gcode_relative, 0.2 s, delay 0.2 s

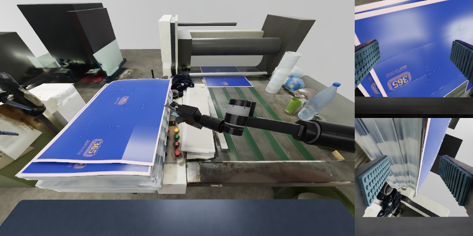R 594 40 231, 70 61 -36, 3 48 88, 59. L 394 526 355, 44 -21 -87, 86 -18 48, 81. Base. Camera 110 1 647, 71 0 -70, 0 -100 -1

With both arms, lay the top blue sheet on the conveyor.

T1 G91 G1 X5.9 Y9.3 Z-4.8 A-1.6 B0.1 C0.0 S64.6
T2 G91 G1 X8.6 Y4.6 Z-5.1 A-6.0 B0.3 C5.2 S73.2
